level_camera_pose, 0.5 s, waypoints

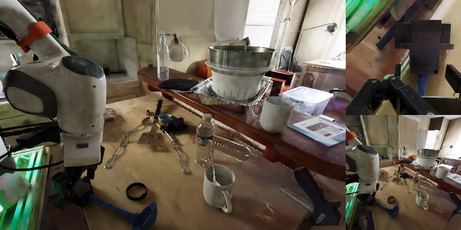R -246 403 369, -26 96 9, 38 2 93, 63. Camera 474, 1 45 89, 100 -1 0
R439601342474596509538502593063

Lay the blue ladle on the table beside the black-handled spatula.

R436612345476597510539500592063
